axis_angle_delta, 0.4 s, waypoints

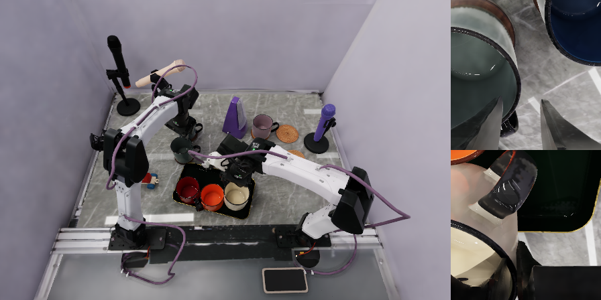R 167 -63 138, 7 26 -96, 96 -27 0, 7. L 393 144 121, 21 19 -96, 85 -53 8, 30. Camera -124 7 858, 51 -3 -86, -2 -100 2

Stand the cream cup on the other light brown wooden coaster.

right position: -0.2 -1.1 7.9; rotation: 0.63 -0.42 -0.65 4.8; gripper: 0.0
left position: 0.0 0.0 0.0; rotation: -0.97 0.15 -0.18 0.1; gripper: 3.0
